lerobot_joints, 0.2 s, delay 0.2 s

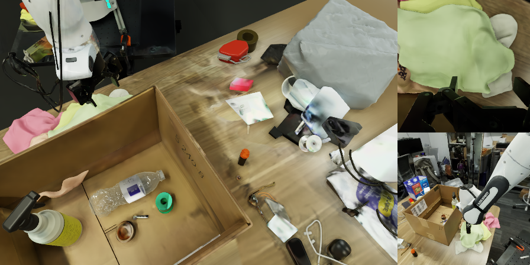R joints 10 8 4 -145 -4 152 -31, 442 119 158, -2 0 -100, -75 66 1, 77. Camera 876 348 739, -45 3 -89, 7 100 0
{"j1.pos": 9.8, "j2.pos": 7.8, "j3.pos": 4.5, "j4.pos": -144.8, "j5.pos": -4.0, "j6.pos": 152.0, "j7.pos": -31.3, "grip.pos": 92}

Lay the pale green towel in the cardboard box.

{"j1.pos": 10.5, "j2.pos": 20.9, "j3.pos": 2.8, "j4.pos": -143.6, "j5.pos": -7.2, "j6.pos": 164.5, "j7.pos": -29.3, "grip.pos": 92}
